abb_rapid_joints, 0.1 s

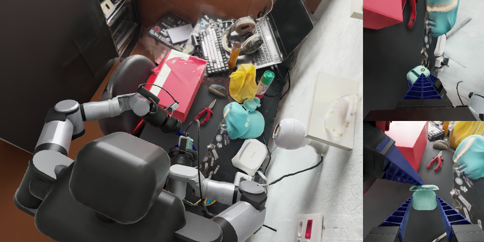R joints -51 -38 88 -118 11 79 6, 369 -43 75, 76 18 -62, 23 -97 0, 63. L joints -54 43 -58 -82 102 44 59, 394 -29 112, 8 -74 -66, 6 -66 75, 0. Camera 32 -161 1138, 38 16 -91, 39 -92 0
T_ROB_R: MoveAbsJ [-50.8,-38.4,88.5,-117.8,10.7,78.5,5.6], vmax, fine, tool0;
T_ROB_R: g_MoveTo 62.5;
T_ROB_L: MoveAbsJ [-53.7,42.9,-58.0,-81.8,102.1,44.2,58.7], vmax, fine, tool0;
T_ROB_L: g_MoveTo 0.0;

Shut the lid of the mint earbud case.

T_ROB_R: g_MoveTo 49.8;
T_ROB_L: MoveAbsJ [-52.5,43.7,-59.2,-85.0,100.5,42.8,56.7], vmax, fine, tool0;
